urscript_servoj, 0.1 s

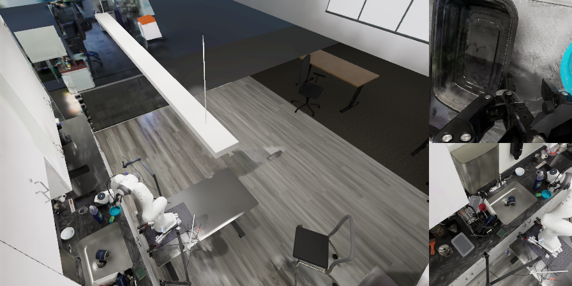R joints -68 30 13 -120 -61 162 -13, 377 -512 246, 5 -39 -92, -19 90 -39, 36. Camera 81 1093 2381, -38 -58 -72, -84 54 0
servoj([-1.1834, 0.5212, 0.2282, -2.1017, -1.0719, 2.8188, -0.2324])
rq_move(151)

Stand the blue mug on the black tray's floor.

servoj([-1.0965, 0.3994, 0.2023, -2.2474, -1.2493, 2.7794, -0.1819])
rq_move(150)
